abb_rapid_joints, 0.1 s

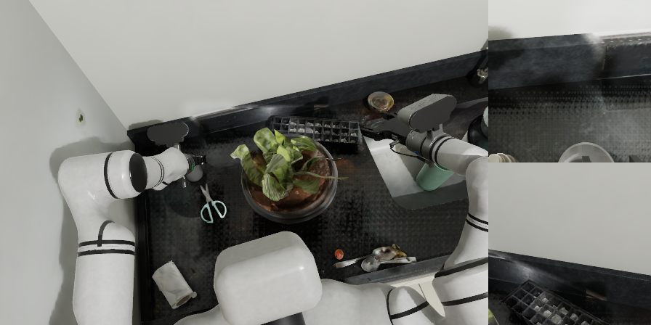R joints 7 111 -49 -115 -128 -85 152, 431 -326 246, 79 21 -57, 27 -96 2, 62. L joints -102 -90 42 -69 149 -5 -150, 529 157 91, 54 -5 -84, -10 -100 0, 41. Camera 1 1 960, 49 1 -87, -18 -98 -11
T_ROB_R: MoveAbsJ [6.8,111.3,-49.4,-114.6,-128.2,-84.8,152.2], vmax, fine, tool0;
T_ROB_R: g_MoveTo 62.0;
T_ROB_L: MoveAbsJ [-101.6,-90.4,42.4,-69.0,149.1,-4.6,-149.9], vmax, fine, tool0;
T_ROB_L: g_MoveTo 41.1;

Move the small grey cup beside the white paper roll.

T_ROB_L: MoveAbsJ [-100.4,-91.3,42.0,-67.8,149.4,-4.9,-149.7], vmax, fine, tool0;
T_ROB_L: g_MoveTo 39.7;
